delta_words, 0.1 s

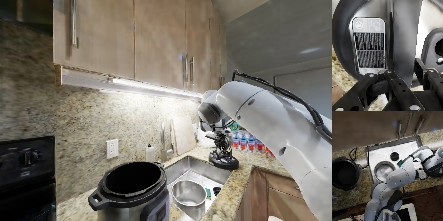R 469 346 884, 19 98 7, -36 0 93, 30. Camera 436, 0 -1 100, 100 2 0

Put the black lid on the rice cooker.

R left 2 up 20 near 4 ccw 1 close 30
